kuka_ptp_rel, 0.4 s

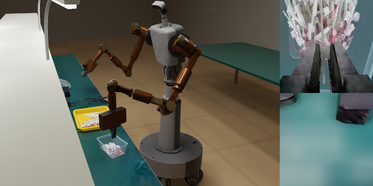R joints 123 -85 -65 -115 13 96 -3, 642 -417 194, 66 3 -75, 3 -100 -2, 84. L joints 41 65 -80 -79 -37 110 45, 641 550 103, -1 1 -100, -92 -38 0, 5. Base. Camera 996 1940 879, -32 -88 -34, -94 34 0

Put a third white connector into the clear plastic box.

L: PTP_REL {A1 0.00, A2 0.10, A3 0.13, A4 0.09, A5 -0.01, A6 -0.70, A7 0.17}
L: GRIP(1.2)
SET_base({forward 0.0, left 0.0, turn_left -0.06})
